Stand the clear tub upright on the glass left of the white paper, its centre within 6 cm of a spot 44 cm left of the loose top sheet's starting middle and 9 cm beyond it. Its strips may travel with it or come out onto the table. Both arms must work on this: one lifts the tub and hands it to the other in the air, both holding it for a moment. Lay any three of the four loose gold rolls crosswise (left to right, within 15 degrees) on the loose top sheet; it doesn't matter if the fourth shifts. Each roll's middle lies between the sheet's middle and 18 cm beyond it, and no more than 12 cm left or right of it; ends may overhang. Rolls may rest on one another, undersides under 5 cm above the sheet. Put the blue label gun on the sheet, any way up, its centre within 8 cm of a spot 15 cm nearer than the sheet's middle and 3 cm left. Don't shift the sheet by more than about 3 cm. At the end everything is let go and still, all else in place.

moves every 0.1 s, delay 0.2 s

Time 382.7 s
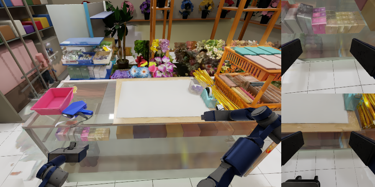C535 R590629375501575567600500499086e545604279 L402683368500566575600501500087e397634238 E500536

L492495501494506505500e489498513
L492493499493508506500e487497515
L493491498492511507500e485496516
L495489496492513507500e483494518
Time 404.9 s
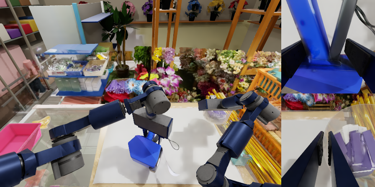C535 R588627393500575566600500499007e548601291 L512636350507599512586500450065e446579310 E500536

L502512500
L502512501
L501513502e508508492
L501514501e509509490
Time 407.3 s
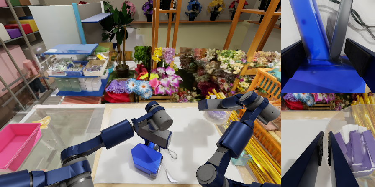C535 R588627393500575566600500499007e548601291 L514658352506599512586501449065e453591300 E500536

L501504501
L501504501
L501504501
L501503500
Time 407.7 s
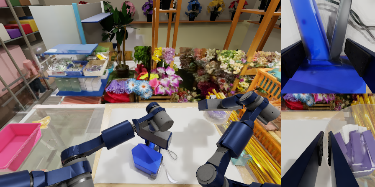C535 R588627393500575566600500499007e548601291 L515659353506599512586501448065e454591300 E500536

L501502500e504497499
Le504497499
hold
hold
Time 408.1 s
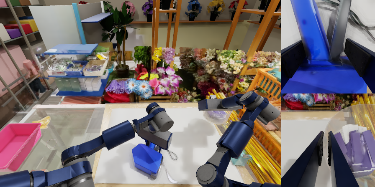C535 R588627393500575566600500499007e548601291 L515660353506599512586501448065e454591299 E500536

hold
L500501500499499500522
L500501500499499500522
L501500500500500500513
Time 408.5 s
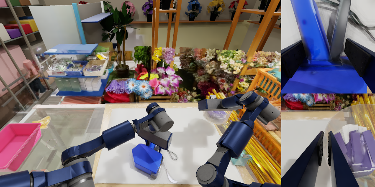C535 R588627393500575566600500499007e548601291 L515660353506599512586501449069e454591299 E500536

hold
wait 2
L501494501
L501489503
L502487504
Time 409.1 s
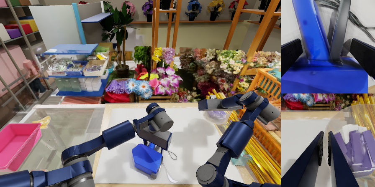C535 R588627393500575566600500499007e548601291 L515660353506599512586501449086e455590300 E500536

L502486504
L502486504
L501486505
L502486505
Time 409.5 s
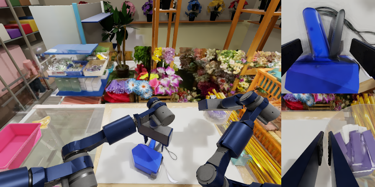C535 R588627393500575566600500499007e548601291 L516655355506599512586501450086e456586301 E500536

L502489503
L501494501
hold
hold
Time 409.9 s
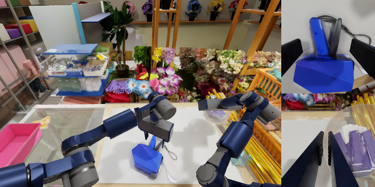C535 R588627393500575566600500499007e548601291 L516650356506599512586501450086e457581302 E500536

hold
L500500501e500499501
L500499502499503498500e497500502
L501497503498507495500e494503504
L501496505497509493500e491503505
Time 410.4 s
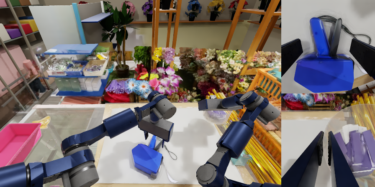C535 R588627393500575566600500499007e548601291 L517649356508599511585499448086e456581302 E500536

L500494509497510491500e488502507
L500489512499512489500e485504508
L499484516501514487500e483505509
L497481520502514486500e482504509
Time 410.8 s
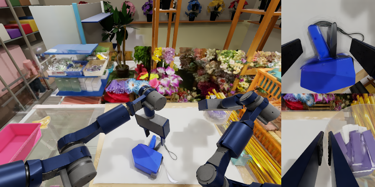C535 R588627393500575566600500499007e548601291 L517647359520598506576488436085e452583304 E500536

L495477523504514485500e481503509
L492471526507514484500e479504509
L489468529510513484500e479504508
L487466530512512485500e479503508
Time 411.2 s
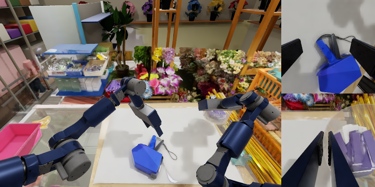C535 R588627393500575566600500499007e548601291 L515636369544590503553477418085e443585308 E500536

L483463531513510486500e479502507
L481463530514509487500e481502506
L480465528515507488500e483502505
L481468524514505490500e485503504
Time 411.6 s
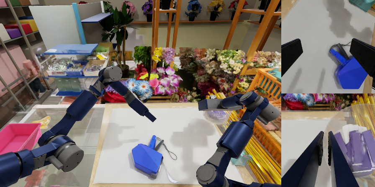C535 R588627393500575566600500499007e548601291 L510623380562578509535483408085e436586311 E500536

L483473519511504493500e488500503
L487480514508503495500e491498503
L492488509505501497500e494500501
L497496503e498501500
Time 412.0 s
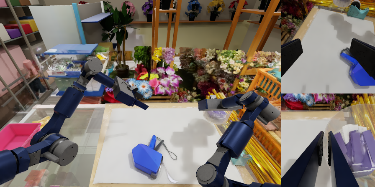C535 R588627393500575566600500499007e548601291 L502611389572567517526497403085e430587312 E500536

hold
hold
hold
hold
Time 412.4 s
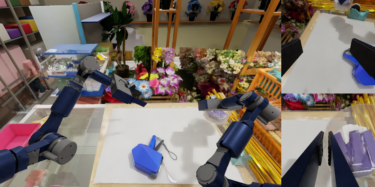C535 R588627393500575566600500499007e548601291 L501608391574565519526500403085e429587313 E500536

R486498502500496500494e500500500
R448494506501484501494e499501497
R402491505501469502494e498503494
R370490491501459502494e497504492
R356492469501453502494e497506490
R361497446499451501494e497506490
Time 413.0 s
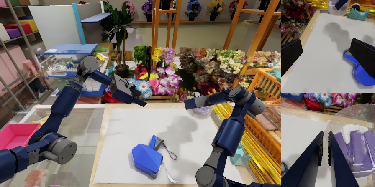C535 R550622394472573562592502539007e547602289 L501608391574565519526500403085e429587313 E500536

R382502433498455499494e498505491
R416504437499465499494e498505492
R453504458499479500494e499503495
R483502483499492500494e500501498
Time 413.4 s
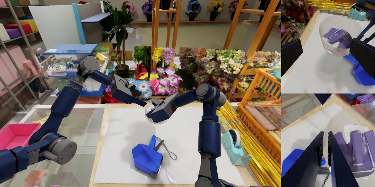C535 R504622372442574535555503584007e546604286 L501608391574565519526500403085e429587313 E500536

R497500497
hold
hold
hold
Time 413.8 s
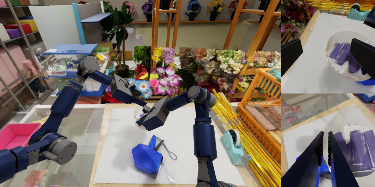C535 R496623364439574526544504590007e546605285 L501608391574565519526500403085e429587313 E500536

hold
L502506501501500500460
L504511502501500500460
L505512501500501500473
L505511501500501500486
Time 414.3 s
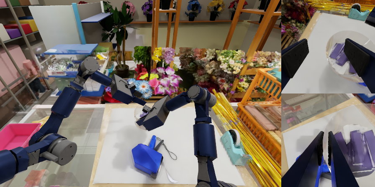C535 R496623364439574526544504590007e546605285 L502610391574565520526500403057e429587312 E500536

L504510501500500500494
L503509501
L502507500
L503506500
